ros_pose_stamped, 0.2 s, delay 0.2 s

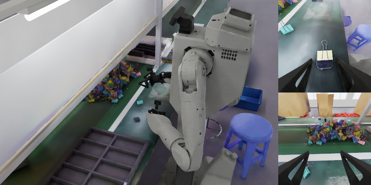R 442 -255 140, 94 -2 -35, -3 -100 -1, 89. L 250 -48 19, 9 -78 -62, -99 -12 0, 69. Camera -234 1477 1304, 31 -76 -56, -93 -38 0
right_pose: {position: {x: 0.4417, y: -0.2552, z: 0.1400}, orientation: {x: 0.821, y: -0.013, z: 0.571, w: 0.005}}
right_gripper: {position: 0.0892}
left_pose: {position: {x: 0.2498, y: -0.0481, z: 0.0189}, orientation: {x: 0.675, y: -0.596, z: 0.325, w: 0.289}}
left_gripper: {position: 0.0693}

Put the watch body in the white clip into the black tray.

left_pose: {position: {x: 0.2504, y: -0.0499, z: 0.0144}, orientation: {x: 0.676, y: -0.595, z: 0.328, w: 0.285}}
left_gripper: {position: 0.0277}
